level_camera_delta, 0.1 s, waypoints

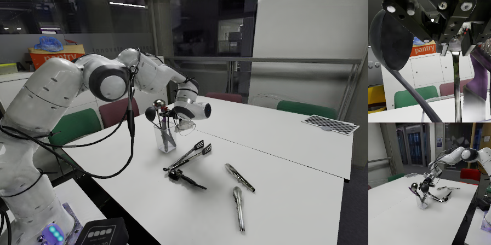R -150 400 1011, -72 27 64, 69 15 71, 26. Camera 635, -2 42 91, 100 6 0

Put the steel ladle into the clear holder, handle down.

R555449452500497500543
